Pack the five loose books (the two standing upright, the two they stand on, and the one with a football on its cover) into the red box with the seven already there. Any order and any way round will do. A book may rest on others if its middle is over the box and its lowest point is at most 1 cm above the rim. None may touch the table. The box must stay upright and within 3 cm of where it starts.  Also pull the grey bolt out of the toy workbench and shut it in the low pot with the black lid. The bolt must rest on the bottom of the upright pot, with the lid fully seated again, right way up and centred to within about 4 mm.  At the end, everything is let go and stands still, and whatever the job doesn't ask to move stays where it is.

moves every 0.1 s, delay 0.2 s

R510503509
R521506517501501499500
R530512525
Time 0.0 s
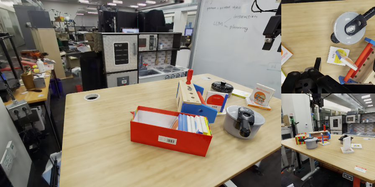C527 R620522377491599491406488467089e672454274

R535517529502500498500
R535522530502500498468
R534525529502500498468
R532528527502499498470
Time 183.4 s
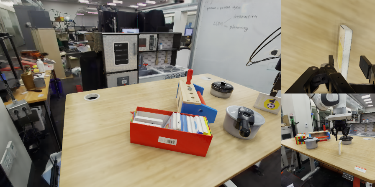C527 R668576403500600500431500428050e660456297

R499509499500501499486
R500506498500501499489
R501504498
R501503497
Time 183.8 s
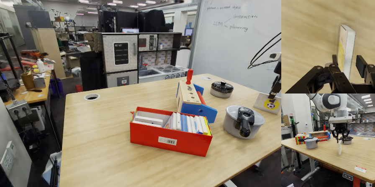C527 R668579404498600500431499427037e666457299

R502503497
R502503497
R502503498
R502501499
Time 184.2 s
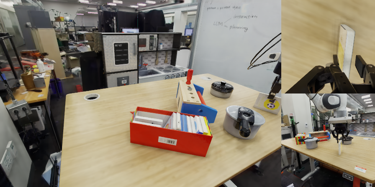C527 R667580404499600500431499428036e666457299

hold
hold
R500500500500500500464
R500500500500500500464
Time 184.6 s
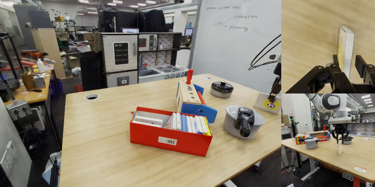C527 R668580403500600500430500428036e666457299

R500500500500500500468
R500500500500500500477
R500500500500500500486
R500500500500500500487
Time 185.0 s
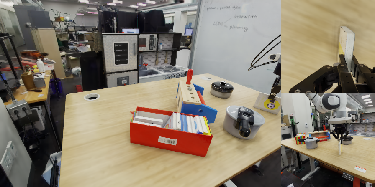C527 R668580403500600500430500428014e666457299

R500500500500500500487
R500500500500500500487
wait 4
R500496500
R500492500
R500483500
R500475500
R501464499
R501457499
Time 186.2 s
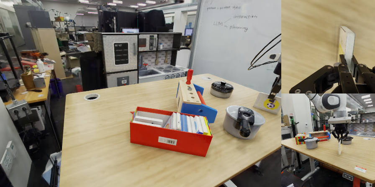C527 R668580403499600501429500429013e664457298

R500453499
R498451498
R496463498
R496474497
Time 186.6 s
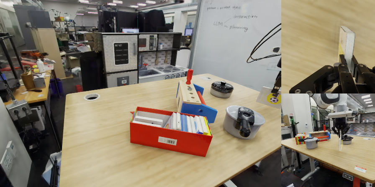C527 R669571404500600500428500430013e657456295

R495485497
R495490496499498502490
R495492497499498503490
R495492497499498503490
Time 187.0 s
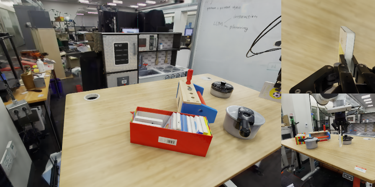C527 R669565404502600501429502430013e651457292

R496492498499498502490
R497494499
R498496500
hold
